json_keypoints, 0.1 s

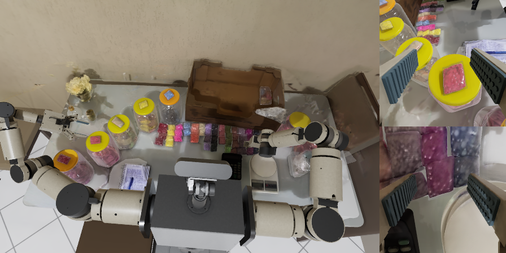R 453 -316 56, 23 -3 -97, -13 -99 0, 57. L 352 544 315, 16 -77 -61, -98 -5 -19, 57. Camera -172 32 1280, 52 2 -86, 8 -100 2
{"right": {"points": [426.0, -312.7, 172.8, 458.4, -278.5, 56.0, 448.3, -354.4, 56.1]}, "left": {"points": [333.3, 637.1, 388.2, 314.2, 542.3, 307.4, 389.6, 546.0, 321.8]}}

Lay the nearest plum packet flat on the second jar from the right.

{"right": {"points": [426.1, -312.8, 173.0, 458.3, -279.2, 56.2, 448.4, -353.8, 56.2]}, "left": {"points": [333.3, 637.1, 388.1, 313.9, 542.3, 307.3, 390.0, 546.1, 321.7]}}
